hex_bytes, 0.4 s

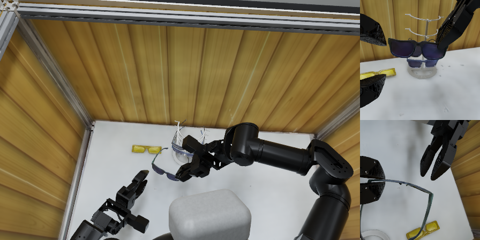R 6 1080 287, -62 77 -13, 17 29 94, 4. L -121 1098 290, 47 48 74, -18 87 -45, 53. Camera 1270, 1 89 45, 100 -1 0

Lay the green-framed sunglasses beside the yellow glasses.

80E7FB843875806869FFF84C7F47C584781B8276C0
